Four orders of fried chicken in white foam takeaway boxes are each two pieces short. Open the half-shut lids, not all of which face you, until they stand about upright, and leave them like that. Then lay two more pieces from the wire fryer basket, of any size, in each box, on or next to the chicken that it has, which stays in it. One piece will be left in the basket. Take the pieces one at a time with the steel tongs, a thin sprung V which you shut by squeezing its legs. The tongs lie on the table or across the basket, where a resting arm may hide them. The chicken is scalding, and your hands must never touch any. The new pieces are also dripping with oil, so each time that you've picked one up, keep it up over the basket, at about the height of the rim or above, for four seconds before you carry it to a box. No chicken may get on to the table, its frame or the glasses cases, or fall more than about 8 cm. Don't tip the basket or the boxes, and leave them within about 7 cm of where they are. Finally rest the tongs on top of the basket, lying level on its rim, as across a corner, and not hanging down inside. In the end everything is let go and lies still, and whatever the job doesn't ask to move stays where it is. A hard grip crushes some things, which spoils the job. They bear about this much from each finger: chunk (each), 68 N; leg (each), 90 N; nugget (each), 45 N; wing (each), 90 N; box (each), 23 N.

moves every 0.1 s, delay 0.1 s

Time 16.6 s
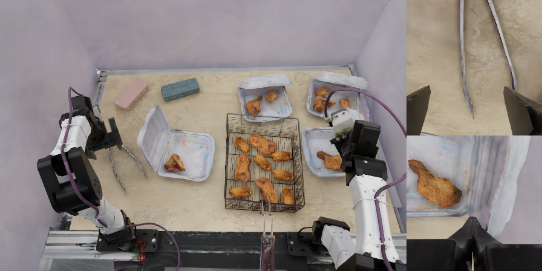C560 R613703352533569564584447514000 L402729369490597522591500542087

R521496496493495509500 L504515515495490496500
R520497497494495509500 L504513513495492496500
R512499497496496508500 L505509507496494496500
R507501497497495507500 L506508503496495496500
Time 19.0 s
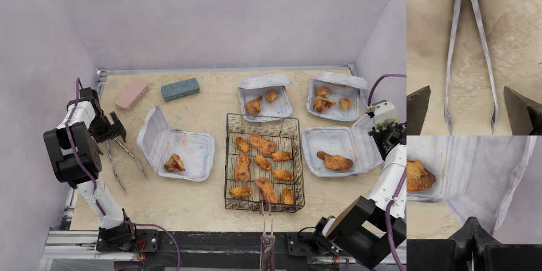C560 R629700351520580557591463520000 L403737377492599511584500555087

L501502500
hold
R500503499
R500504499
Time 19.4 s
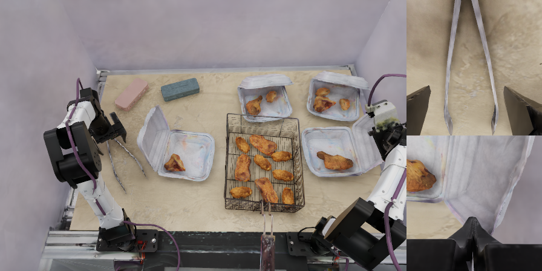C560 R629700351521579558590462520000 L403737377493599511584500555087

R500504499
R500503499
hold
hold
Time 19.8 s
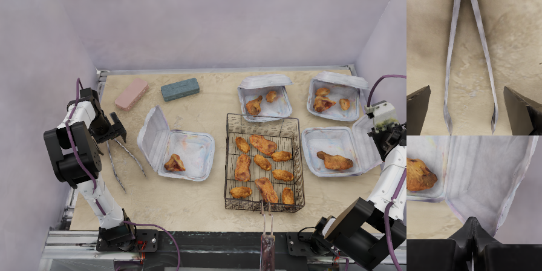C560 R628700350520579557590462520000 L403737377493599511584500555087

hold
L501503499
L502505497
L503508496
L503508497
L503507499
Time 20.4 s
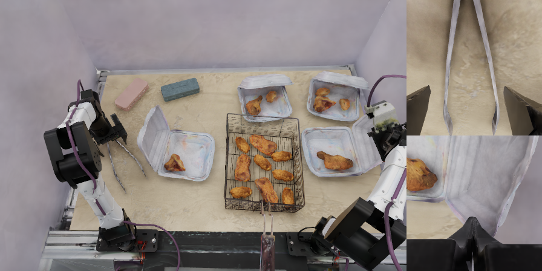C560 R628700350520579557590462520000 L403739375493599509584500555087

L502506500
L502507499501499501500
L502505499
L501505501
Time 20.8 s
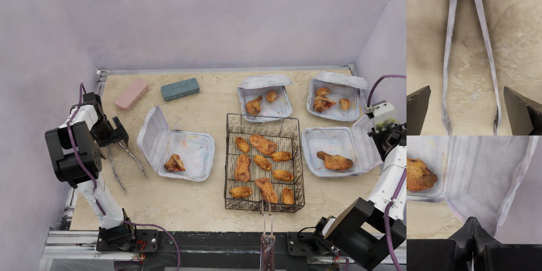C560 R628700350520579557590462520000 L404741374494599509584501555087

L501507502
L500506502
L500508502
L500509502
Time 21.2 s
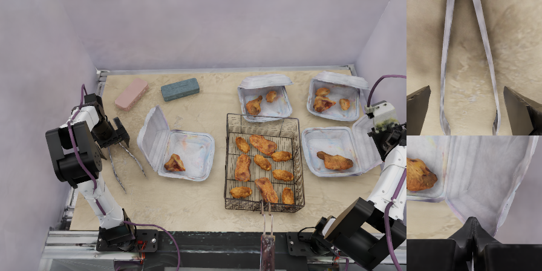C560 R628700350520579557590462520000 L405743375493599510584500555087

L500511501
L500511500
L500510501
L500509501
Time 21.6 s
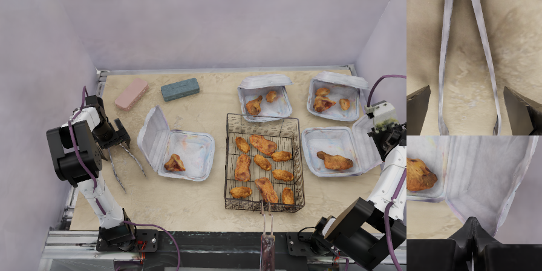C560 R628700350520579557590462520000 L405745374494599509584500555087

L499509502
L499509501
L500509501
L500500500500500500500
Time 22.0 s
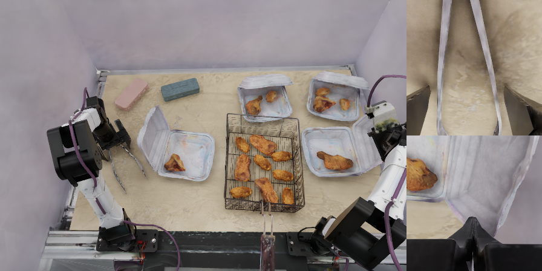C560 R628700350520580557590462520000 L405746375494599510584500555087

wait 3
L502498497
L504496494
L509496486
L514496479
L513496480
